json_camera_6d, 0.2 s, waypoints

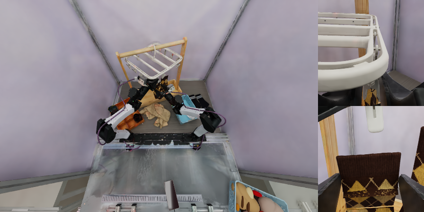R -6 -154 781, -64 -77 0, 73 -61 32, 66. L -22 -201 699, 62 -79 -4, 72 59 -37, 17. Camera 950, -3 -50 -86
{"right": {"position": [-0.006, -0.154, 0.781], "rotation": [0.242, -0.209, -0.948, 0.728, -0.606, 0.320], "gripper": 0.066}, "left": {"position": [-0.022, -0.201, 0.699], "rotation": [-0.314, -0.196, -0.929, 0.721, 0.587, -0.367], "gripper": 0.017}}

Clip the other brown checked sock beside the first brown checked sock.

{"right": {"position": [-0.005, -0.162, 0.770], "rotation": [0.266, -0.173, -0.948, 0.728, -0.609, 0.315], "gripper": 0.060}, "left": {"position": [-0.022, -0.201, 0.699], "rotation": [-0.314, -0.196, -0.929, 0.721, 0.587, -0.367], "gripper": 0.012}}
